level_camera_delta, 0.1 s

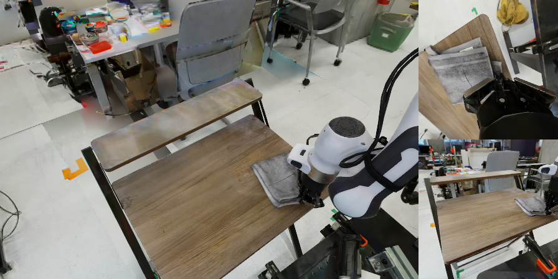R 290 751 452, -2 100 8, 18 8 -98, 9. Camera 775, 0 73 68, 100 0 0

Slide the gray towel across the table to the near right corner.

R500497499500500500491
